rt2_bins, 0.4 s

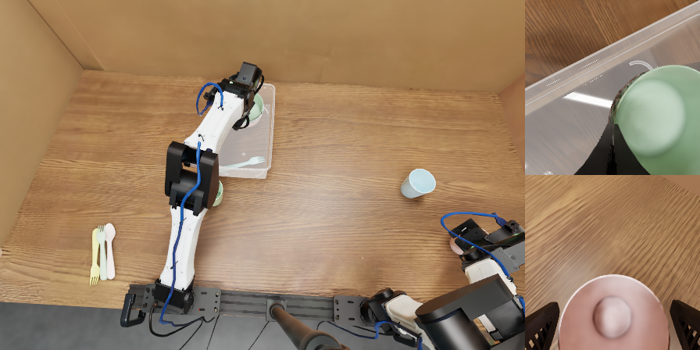R 198 -542 81, 46 -53 -72, -76 -65 0, 93. L 548 162 84, 38 21 -90, 84 -49 24, 1. Camera 29 50 862, 38 1 -92, 6 -100 1

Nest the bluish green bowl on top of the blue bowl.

0 128 127 128 128 128 128 1 128 128 128 128 128 128 255
